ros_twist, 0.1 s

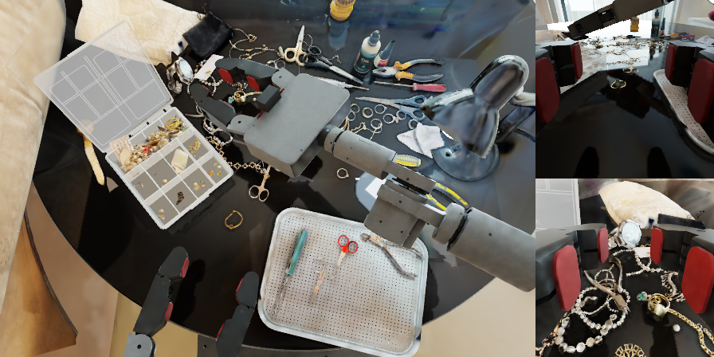R 677 182 68, 59 72 -36, 77 -64 -2, 60. L 293 163 103, 93 -34 -17, -35 -94 -5, 106. Camera 253 93 753, 30 -3 -95, -2 -100 3

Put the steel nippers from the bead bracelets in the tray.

right_twist: {linear: {x: 0.002, y: 0.003, z: -0.032}, angular: {x: -0.08, y: 0.11, z: -0.03}}
right_gripper: {position: 0.048}
left_twist: {linear: {x: 0.000, y: 0.000, z: 0.000}, angular: {x: 0.00, y: 0.00, z: 0.00}}
left_gripper: {position: 0.106}
